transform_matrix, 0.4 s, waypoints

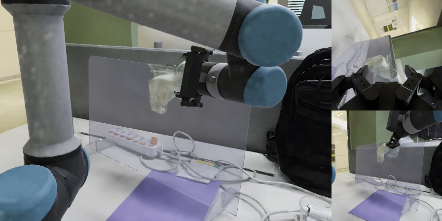R 415 -121 405, 58 81 -10, 26 -7 96, 85. Camera -283 -409 555, 86 41 -31, 43 -90 0
matrix: -0.771 0.265 0.579 0.415 0.584 -0.068 0.809 -0.121 0.253 0.962 -0.102 0.405; gripper: 0.085

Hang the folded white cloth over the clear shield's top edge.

matrix: -0.771 0.264 0.579 0.408 0.585 -0.064 0.808 -0.123 0.250 0.962 -0.105 0.409
